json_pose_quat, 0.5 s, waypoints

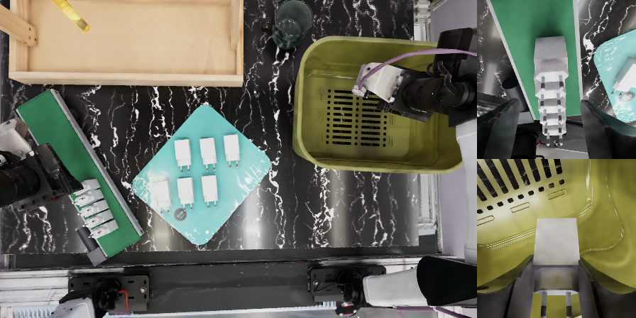R 447 -399 153, 26 -11 -96, 93 -25 28, 36. L 267 341 156, 12 1 -99, 38 -93 4, 56. Camera 313 0 741, 1 -4 -100, -2 -100 4
{"right": {"position": [0.447, -0.399, 0.153], "rotation": [0.122, 0.788, 0.599, 0.073], "gripper": 0.036}, "left": {"position": [0.267, 0.341, 0.156], "rotation": [0.008, 0.979, 0.193, 0.060], "gripper": 0.056}}

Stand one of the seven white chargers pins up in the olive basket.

{"right": {"position": [0.468, -0.448, 0.113], "rotation": [0.087, 0.740, 0.667, 0.016], "gripper": 0.024}}
